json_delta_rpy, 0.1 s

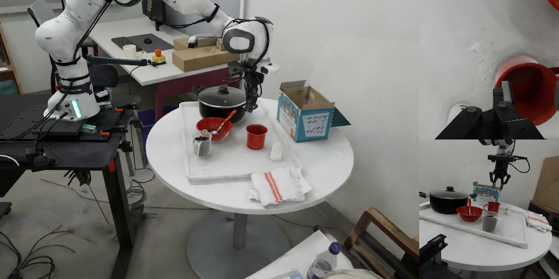R 702 -50 192, -8 0 -100, -7 100 0, 40. Camera 570 -1215 767, -2 85 -53, 100 3 1

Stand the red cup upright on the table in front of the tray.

{"arm": {"position": {"x": 5.1, "y": -2.2, "z": -4.0}, "rotation": {"roll": 0.1, "pitch": 0.0, "yaw": 0.3}}}
